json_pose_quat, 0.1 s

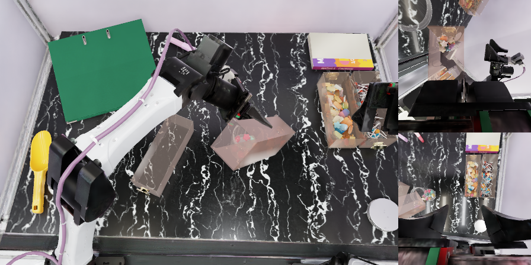R 334 -366 245, 71 9 -70, 6 -100 -7, 87. L 308 -119 248, -11 -82 -56, 49 -54 69, 2. Camera 7 1 850, 41 3 -91, 3 -100 -2
{"right": {"position": [0.334, -0.366, 0.245], "rotation": [0.045, -0.922, -0.015, -0.384], "gripper": 0.087}, "left": {"position": [0.308, -0.119, 0.248], "rotation": [0.437, 0.861, 0.200, -0.167], "gripper": 0.002}}

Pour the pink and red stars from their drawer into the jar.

{"right": {"rotation": [0.045, -0.922, -0.016, -0.385]}, "left": {"position": [0.316, -0.115, 0.247], "rotation": [0.445, 0.834, 0.204, -0.253], "gripper": 0.000}}
